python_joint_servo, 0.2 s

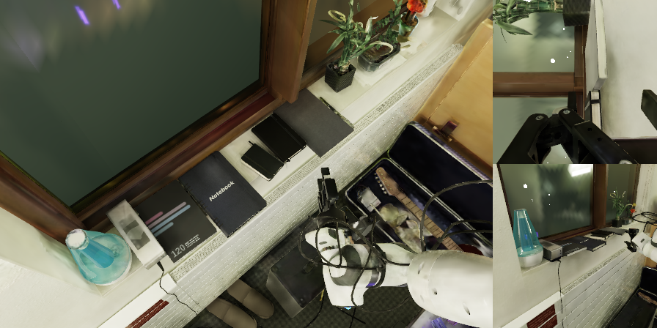R joints 21 8 -15 -146 -132 110 73, 593 -104 10, 78 -62 0, -2 -2 -100, 66. Camera 410 350 944, 34 -30 -89, -67 -74 0
arm.servo_j([0.371, 0.146, -0.263, -2.541, -2.308, 1.914, 1.274])
arm.gripper.move(0.066)

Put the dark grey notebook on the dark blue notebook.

arm.servo_j([0.310, 0.113, -0.319, -2.568, -2.488, 1.961, 1.359])
